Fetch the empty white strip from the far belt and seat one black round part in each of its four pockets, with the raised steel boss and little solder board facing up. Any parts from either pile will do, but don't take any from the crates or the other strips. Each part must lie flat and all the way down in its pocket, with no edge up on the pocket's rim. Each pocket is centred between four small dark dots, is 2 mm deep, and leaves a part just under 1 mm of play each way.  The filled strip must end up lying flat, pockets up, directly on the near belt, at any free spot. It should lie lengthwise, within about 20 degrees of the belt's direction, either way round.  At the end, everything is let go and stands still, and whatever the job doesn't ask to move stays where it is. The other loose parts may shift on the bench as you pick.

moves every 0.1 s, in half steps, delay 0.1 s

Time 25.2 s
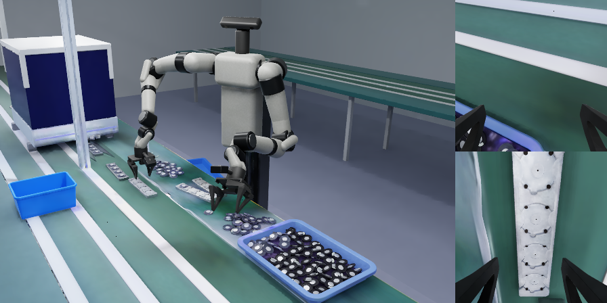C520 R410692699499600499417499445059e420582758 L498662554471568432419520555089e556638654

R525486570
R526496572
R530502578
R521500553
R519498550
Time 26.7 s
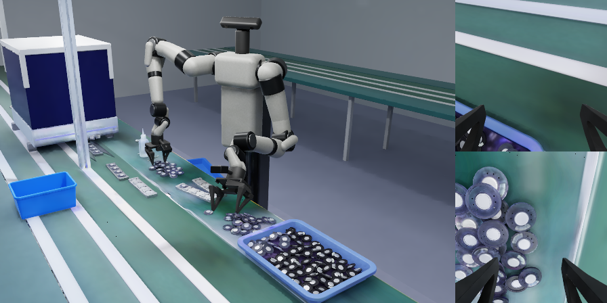C520 R423694736500600502416501445059e423563761 L498662554471568432419520555089e556638654

R501514490
R492506484
R497508495
R496512501
R496512498
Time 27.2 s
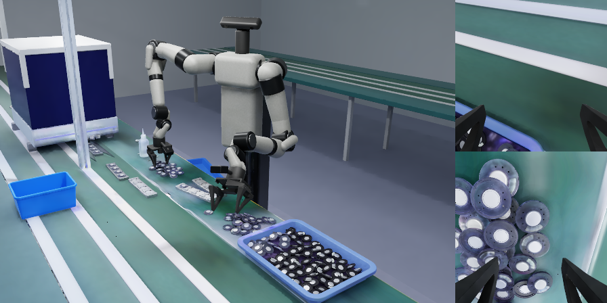C520 R423697736501600501416501446059e424566762 L498662554471568432419520555089e556638654

R498510497
R502506499
R501504502
hold
hold
R497508502500500500468
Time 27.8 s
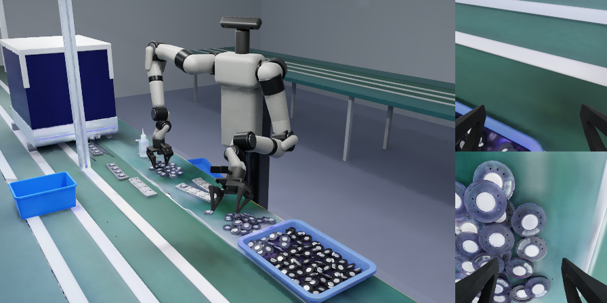C520 R423698736501600500416501445059e423568762 L498662554471568432419520555089e556638654

R496514505500500500468
R498522504500500500481
R499522503
R500520500
R500512500
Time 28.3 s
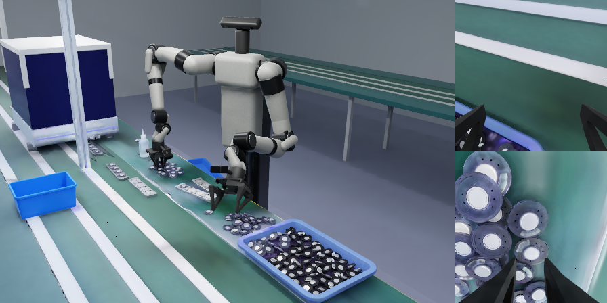C520 R422702737501600501416501446026e423571762 L498662554471568432419520555089e556638654

R501512497
R499514498
R499516498
R502514499
R502514496
